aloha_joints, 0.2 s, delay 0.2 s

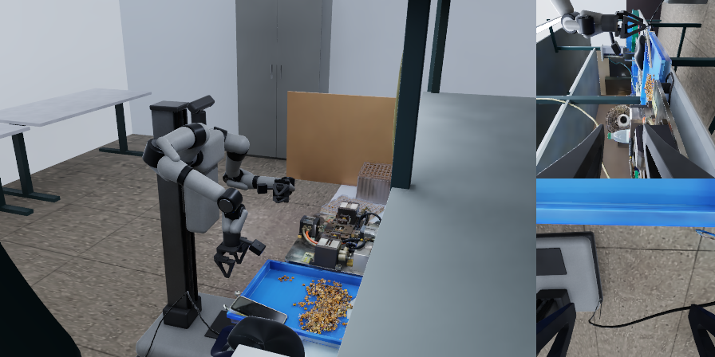R joints -52 90 -60 -102 98 64 9, 338 -436 80, 0 1 -100, -6 -100 -1, 89. L joints 21 39 8 -129 -33 -73 -25, 350 45 138, 10 -100 1, -1 -1 -100, 31. Torso joints 486. Base. Camera 851 -1686 881, -28 90 -34, 95 30 0
[0.363, 0.678, 0.139, -2.257, -0.584, -1.271, -0.432, 0.34, -0.916, 1.578, -1.042, -1.785, 1.708, 1.126, 0.150, 0.99, 0.486, 0.000, 0.000, 0.000]

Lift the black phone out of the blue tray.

[0.362, 0.678, 0.139, -2.257, -0.584, -1.271, -0.432, 0.34, -0.916, 1.578, -1.042, -1.785, 1.708, 1.126, 0.150, 0.99, 0.486, 0.017, -0.001, 0.005]
